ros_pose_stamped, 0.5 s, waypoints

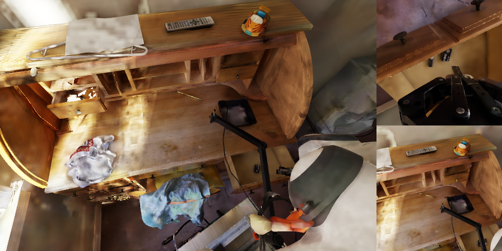R 490 133 180, -8 36 -93, -74 60 30, 0. Camera 3 179 1026, 26 42 -87, 85 -53 0
pose: {position: {x: 0.4902, y: 0.1326, z: 0.1801}, orientation: {x: -0.405, y: 0.894, z: 0.186, w: 0.039}}
gripper: {position: 0.0000}

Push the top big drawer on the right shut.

pose: {position: {x: 0.4669, y: 0.0658, z: 0.1669}, orientation: {x: -0.387, y: 0.877, z: 0.253, w: 0.133}}
